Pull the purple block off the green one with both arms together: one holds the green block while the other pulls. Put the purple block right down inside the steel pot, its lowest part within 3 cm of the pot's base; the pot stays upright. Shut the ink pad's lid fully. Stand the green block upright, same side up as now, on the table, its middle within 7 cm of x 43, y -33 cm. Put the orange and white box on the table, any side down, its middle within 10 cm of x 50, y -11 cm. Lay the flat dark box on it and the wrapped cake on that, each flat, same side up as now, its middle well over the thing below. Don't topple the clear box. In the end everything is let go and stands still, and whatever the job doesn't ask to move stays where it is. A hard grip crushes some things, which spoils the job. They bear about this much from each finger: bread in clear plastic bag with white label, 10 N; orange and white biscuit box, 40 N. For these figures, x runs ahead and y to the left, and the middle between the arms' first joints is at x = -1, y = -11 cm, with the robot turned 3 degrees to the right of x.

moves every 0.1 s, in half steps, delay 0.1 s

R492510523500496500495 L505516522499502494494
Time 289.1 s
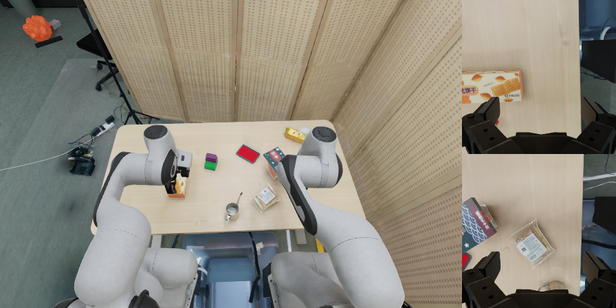C558 R570721354501600504500504400085e567640233 L445725353500600497496497400085e442640237

R482522546500494500495 L508530544498504485494
R474534569498490501486 L514546567497504479495
R465546586496486500491 L518560582494506473500
R462552596494484501492 L521568591492506470500
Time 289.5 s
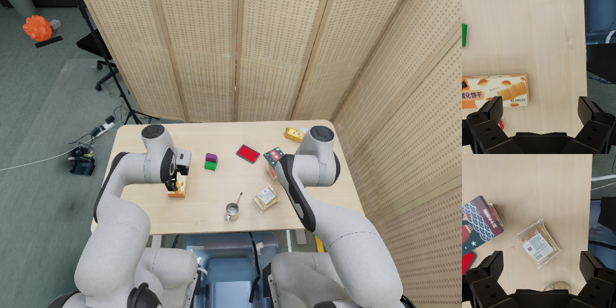C558 R569722359501600506502506400075e567638237 L445728357505600499494499400079e441638241

R469542576492488502500 L519552572493506479500
R469542576492488502491 L517552573493506479493
R468540579494488501491 L522548577495506478493
R463540587495486503492 L524552585496506472493
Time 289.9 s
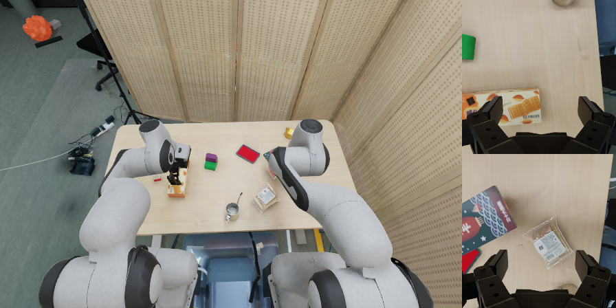C558 R565728369501600505507504400066e567634251 L447736367516599496492497400076e440633257

R469532568495488503500 L516540566496504480500
R467536573495488503491 L514546570496504480500
R466540578495488503491 L517550575496506480500
R462544588496486502492 L520554585498506476500
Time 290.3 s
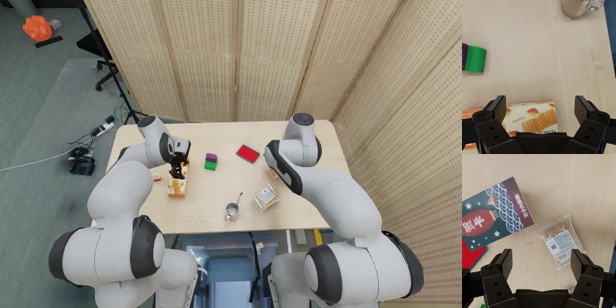C558 R562732379501600504513504401057e567632263 L449742376527596494489496401072e439632271

R468538570496490502500 L514546567498506483500
R467540573496490502492 L513550573497506481493
R467542577496488502492 L515552576497506479493
R464544588496486502492 L520556585497506474494
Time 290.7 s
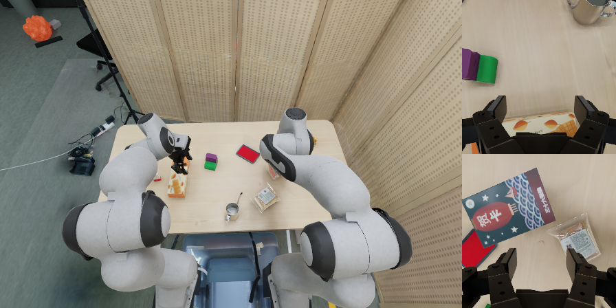C558 R558737389501600503517503402048e566632275 L451748385536593492486497401069e440633286

R472536570496488502500 L513546566497504481500
R470542574496488502490 L513548566494506481500
R468544579496488502491 L516550571495506478500
R464546588496486502492 L517552580494508473500
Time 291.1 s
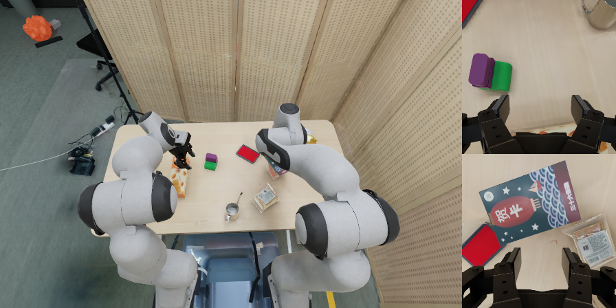C558 R554741398501600503522503403039e565633286 L454755395545589491484498401065e441636300

R471538571496490502500 L510542563496506480500
R471542575496488502491 L505548568496506480493
R471544580497488499491 L510548572496506477493
R467546589497486499493 L515550581496506472494
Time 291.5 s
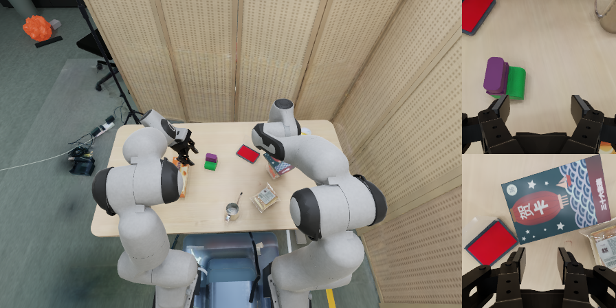C558 R550746408500600502527502404030e564636297 L455761404553584488481498402062e442642313

R472538570497488499500 L511540565497504479500
R473542575497488499491 L513546568496506477500
R475544578497486499491 L516548574497506474500
R470546587497486499492 L519552583497506470500
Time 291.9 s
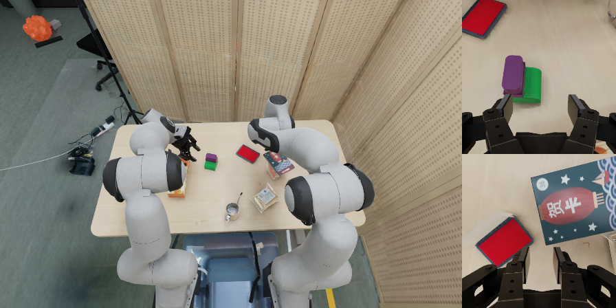C558 R546750417499600502531502405022e563641307 L457767413560578486479498402059e441651325

R479538569496488497500 L513542566498506476500
R476542573496488497492 L507530546498504483500
R475542575495486496491 L506516527499502489500
R474542581495486496492 L508500514501500493500
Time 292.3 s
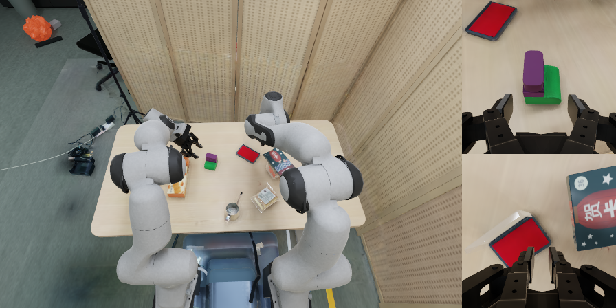C558 R543755427498600502536502407013e562647317 L458774421566573483477499403059e439660334

R478536567495488496500 L508490507501500493500
R482536563495488496491 L506490503501500493500
R484534554495490496491 L503494501501500493500
R488528548498490496492 L500498500
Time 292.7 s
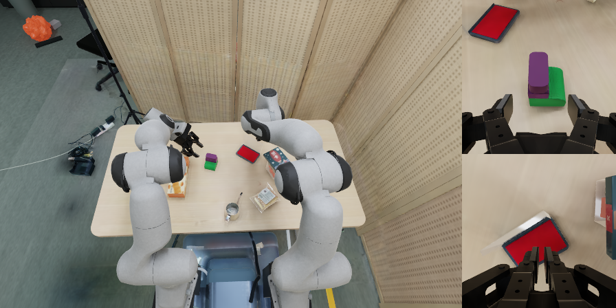C558 R539759436498600501540502408004e560653325 L459773422568572483476499403059e438661335

R487526543498490496500
R491522537498492496500
R491520530495492496500 L502504499
R492518527495494496499 L504504500
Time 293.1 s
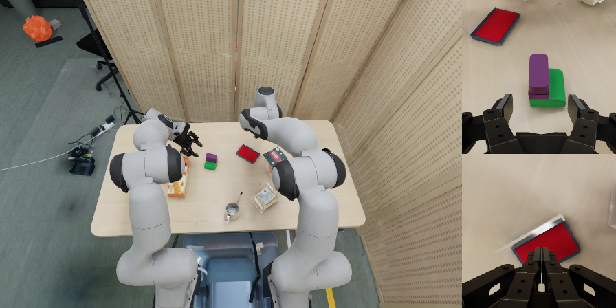C558 R537761441498600501542502409001e560658330 L459772422569570483477500403059e437661335

R494518526497494495499 L502504499
R494518526498494496499 L500504500
R495518523498492496499
R498516517498494496499
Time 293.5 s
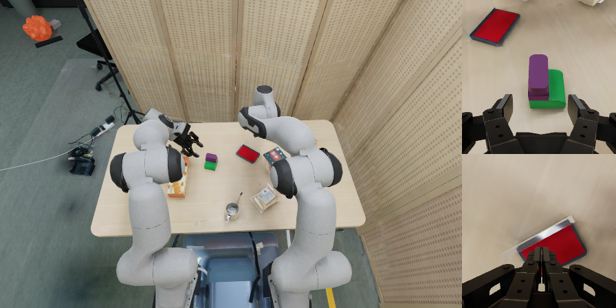C558 R536763444498600501544502410001e559661332 L459773422569570483476500403059e437661335

R500514512498494496499
R499512507495496496499
R500510504495496496499
R500510504498496496499
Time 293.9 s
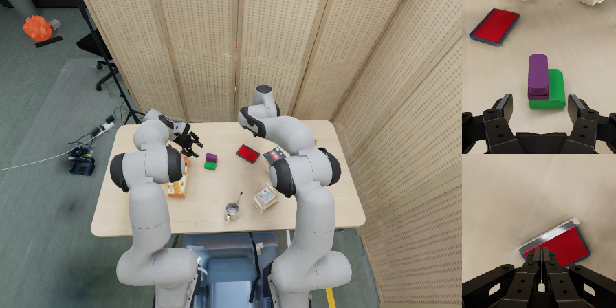C558 R536763446498600501544501410001e559663333 L459773422569570483476500403059e437662335

R500510504
R500510504
R499508503
R499504503
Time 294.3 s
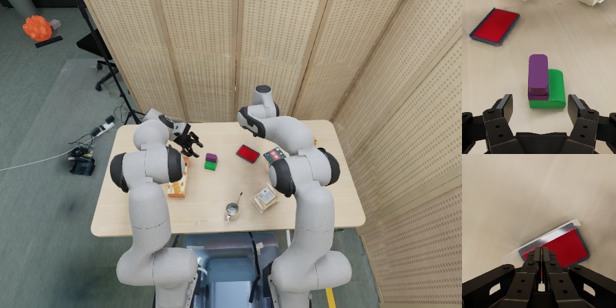C558 R536765446500600500546500411001e559664334 L459773422569570483476500403059e437662335

hold
hold
R502496499
hold
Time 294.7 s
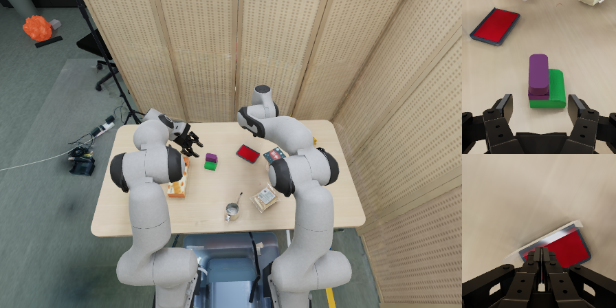C558 R536765447500600500546500411001e559665335 L459773422569570483476500403059e437662336

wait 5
R512508514 L507516501
R522518531 L514530501
R529544544 L529546498
R533568552 L542556493
R527566545 L539544492
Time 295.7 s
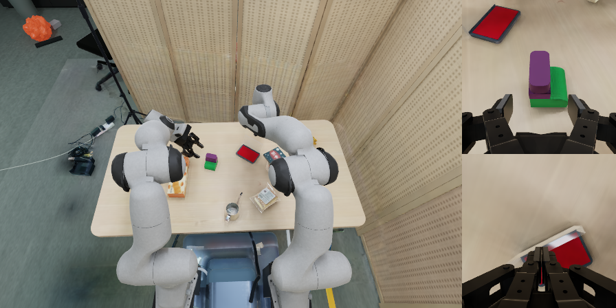C558 R538766449500600500546500411001e559667336 L460776422569570483477500403059e438663337

R515576531 L542540488
R502580520 L541536487
R482556492 L530524488
R467532470 L519514489
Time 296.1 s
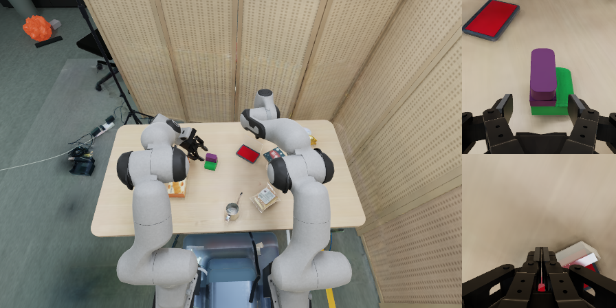C558 R541777451500600498546499411001e559673341 L466783422569570483476500403059e440666339

R456510449 L510504490
R449496432 L505498493
R450496418 L505498493
R455502411 L505498493
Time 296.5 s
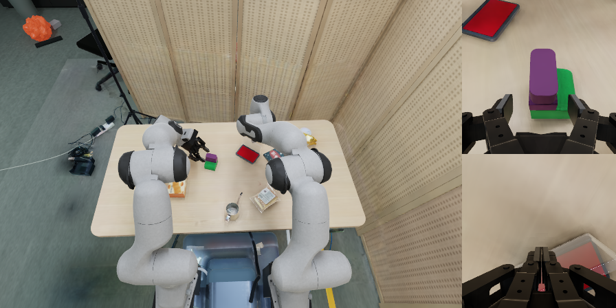C558 R534782447499600499548499412001e557673340 L467784421569571483476499403059e440666339

R465520416502506499499 L505498493500498500460
R473536421502506499499 L505496493500500500460
R482544439502506499499 L503494494500500500460
R491548455504506498499 L500492496500500500460
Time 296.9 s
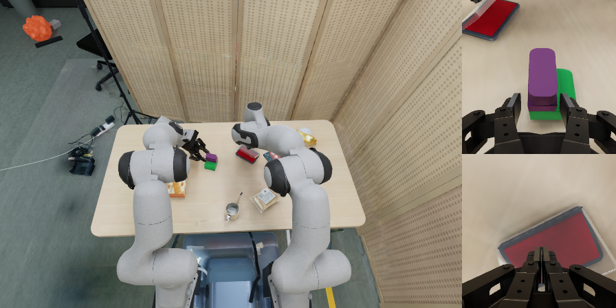C558 R528786437499600498548499412001e555668337 L468785421569571483476499403036e440666339

R496544468504506498499 L498492496500500500470
R496542477504506498499 L496494497500500500470
R498530488504506500499 L497468499500500500470
R498522492504508500499 L497442499
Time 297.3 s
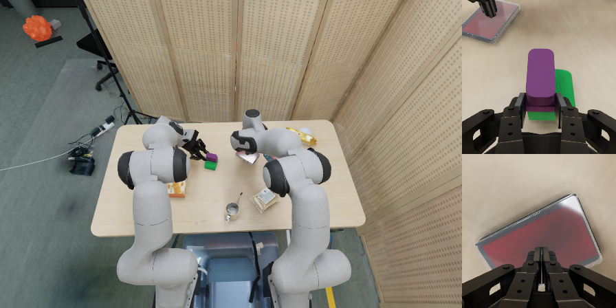C558 R527792433500600498549498413001e555668336 L468784421569571483477500403030e440665338

R498522492504508500499 L500418496499496503490
R500522491504506500499 L502400487496492505490
R499522489504506500499 L505394477493490504490
R499522489502506499499 L503422473491492505490
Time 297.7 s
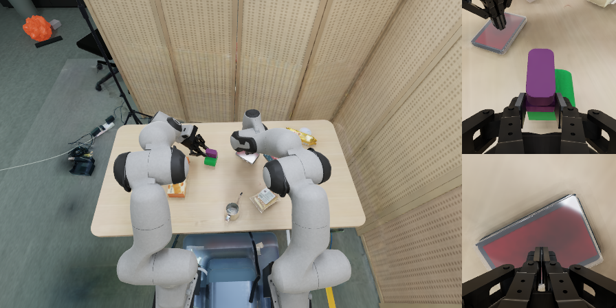C558 R527792433500600499548499412001e555668336 L468771422569571488481502402030e441658332

R499494489502506499499 L511434457488482511490
R500466488 L518446446484472516490
R499438482501508502514 L521458443486466519490
R495410475497510504500 L524462444487466518490
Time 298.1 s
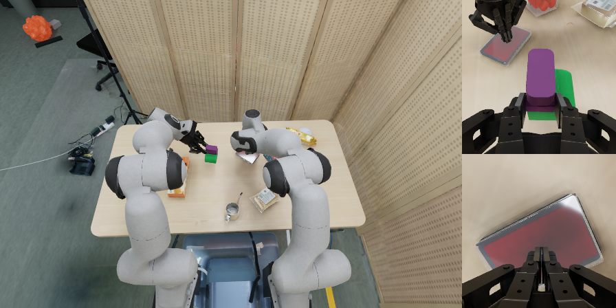C558 R526791434500600499547499412001e555667336 L469762418568573492490498400030e441650325

R495386466494512506500 L520466445489468517490
R495402466495510507489 L513476461491476512490
R492408452490518515500 L510476465491474512490
R488416438485524522500 L511474466490470515490
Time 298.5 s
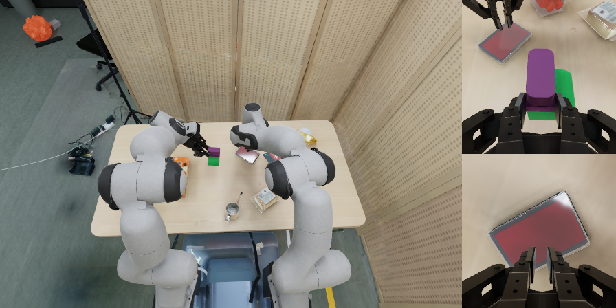C558 R526779433499600499545499411009e555662332 L473757411563577498505494400030e444642313

R487424432483526523508 L513474470490468515490
R486420425480530525516 L518468463490466515490
R483414420479534528516 L521462454489462517490
R484426429481530524508 L514466460490468515490
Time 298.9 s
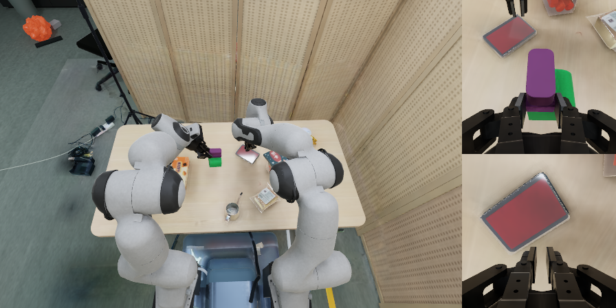C558 R524770426490599491535495407016e558656327 L475754407558581505522490403030e445638305

R484424426482530526509 L517462456491468516490
R480422422481532527508 L516460455489466517490
R482434430483528523507 L514468463491470516490
R482430426482530526508 L519464460491468516490
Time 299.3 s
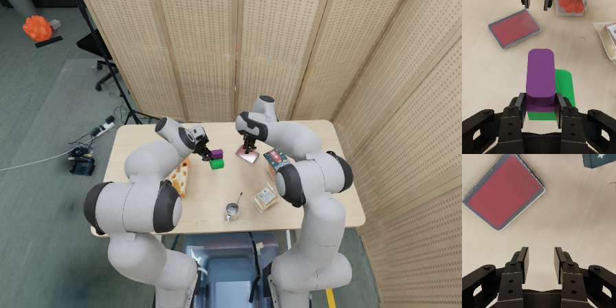C558 R522761418477596484523490403028e561650322 L477750401551585511539488409030e445634294

R479426420481534527508 L520460457489462517490
R483438432483528523508 L516468466492470514490
R484436426481530524508 L521462463493468516490
R480432422480534529508 L521458459491462516490
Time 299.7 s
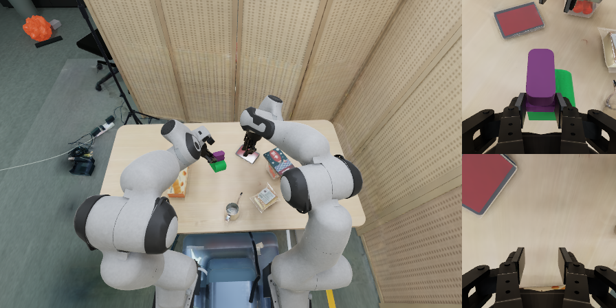C558 R519754410465592480512483402036e563646315 L480745395543589515555488417030e444632283

R475428413477538533516 L524454452490456519490
R477426408477540533509 L527448449490452519490
R477430405476542531517 L525446445491452521490
R476432403474542532508 L518446446489450522490
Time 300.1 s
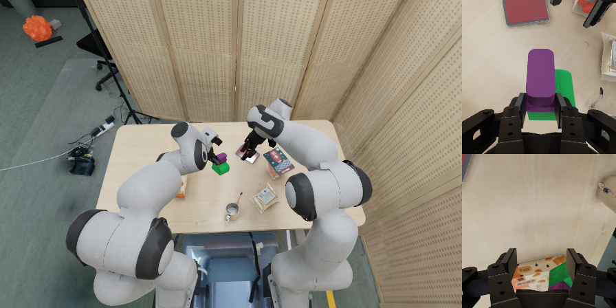C558 R516746401449583477499473404053e565641308 L485740388531593518572489432030e444631273

R476438403474542532516 L514446447489450522490
R476442403474542532508 L512448448488450523490
R485456428483532523508 L501460465491464516490
R487458434485530522508 L501462470493466516490
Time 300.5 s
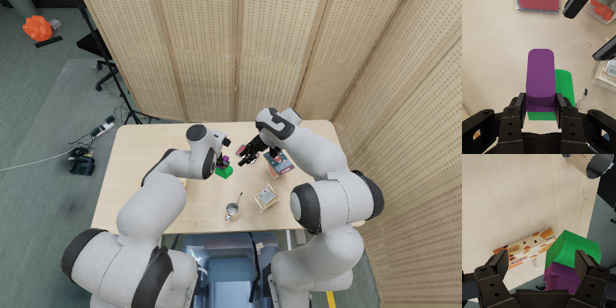C558 R512740389433571478487460409069e565637299 L489734379518597519587494451030e446632261

R486458441487528521508 L497464474493468516490
R483458445485528522508 L500466475491468516490
R490464457491522516500 L500470484493476513490
R492464461493520516508 L498472496496484509490
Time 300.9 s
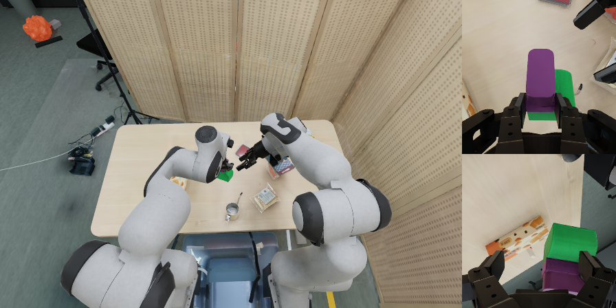C558 R510737382425564480481452414077e565635292 L490731373510598517594497465030e447633256

R492464465493520516508 L495476507497490506490
R493464467493520516507 L492480511498494505490
R495464471494518515500 L493482513498496505490
R496466472493518513500 L495482512498496505490
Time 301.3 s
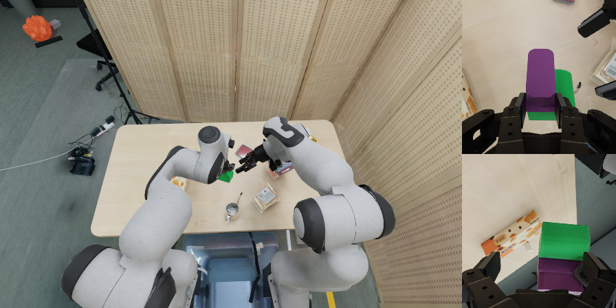C558 R509736378421559482479447418085e565633288 L490730372508598517595498468030e448634254

R495464475493516513500 L499484510
R495464475494516515500 L500488509
R496466480496514514500 L501496506
R498470485499512510500 L502504504
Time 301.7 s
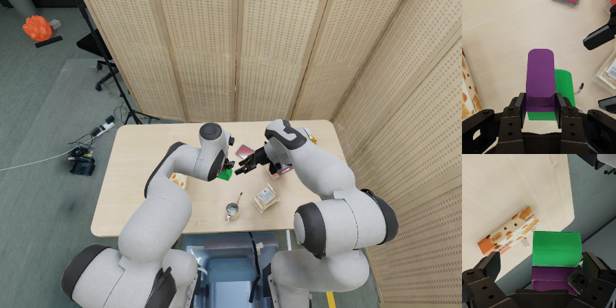C558 R508735375419556484477444421085e565633285 L490727373505598517595500470030e448634254

R500472488499510507500 L501508502
R501472493499510507500 L503508501
R499472494499510507500 L503508501
R500474496501510506500 L504504503
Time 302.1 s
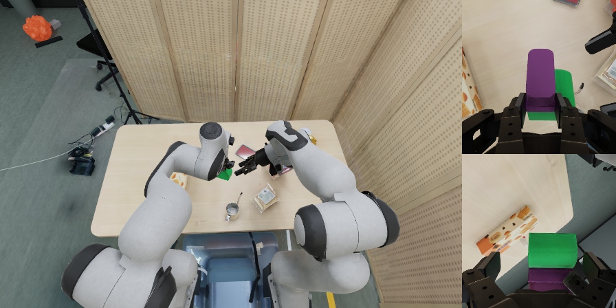C558 R508734374418555485476443421085e565633284 L490727373505598517595500470030e448634254

R501478493501506506500
R502484495
R500490496 L502498504
hold
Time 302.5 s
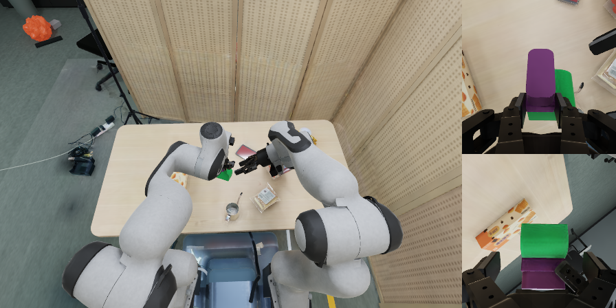C558 R508731373416553488475443422085e565632281 L490728373505599516595500470030e448633255

hold
R499504503
R499504503
R497504504
R497504504
R497504504
R497504504
R497504504
R497504504
R483512502499500498500
R467520502496500497500
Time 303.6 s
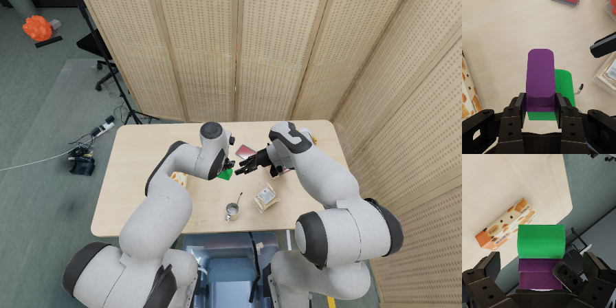C558 R508731373416552488475443422085e565632280 L490727374505598516595500470030e448633255

R447532499
R431542499497500495500
R430546497
R433548498
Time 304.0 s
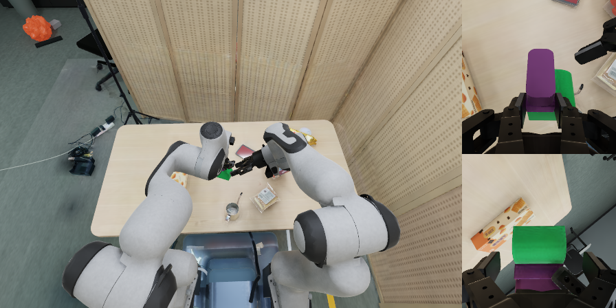C558 R502733372416552487476441423085e564632282 L490728374505599516595500470030e448633255

R456534499
R477522504
R492512507
R499508510
